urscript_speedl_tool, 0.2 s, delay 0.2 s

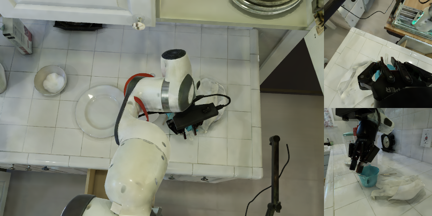R 99 1060 207, 19 85 -49, -93 1 -36, 35. Camera 1378, 0 96 27, 100 0 0

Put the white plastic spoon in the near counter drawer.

speedl(in_tool([-0.001, 0.002, -0.001, 0.00, 0.00, 0.00]), a=5)
rq_move(152)
